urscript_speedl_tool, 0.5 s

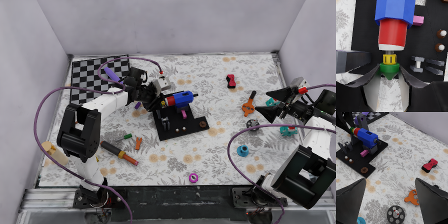R 341 729 483, -77 8 63, 64 0 77, 80. L -57 865 561, 69 67 28, 37 0 -93, 29. Camera 963, -2 86 51, 100 2 0

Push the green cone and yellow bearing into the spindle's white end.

speedl(in_tool([0.000, 0.000, 0.000, 0.00, 0.00, 0.00]), a=5) # right
rq_move(33) # right
speedl(in_tool([-0.001, -0.005, -0.003, 0.01, 0.00, 0.01]), a=5) # left
rq_move(213) # left
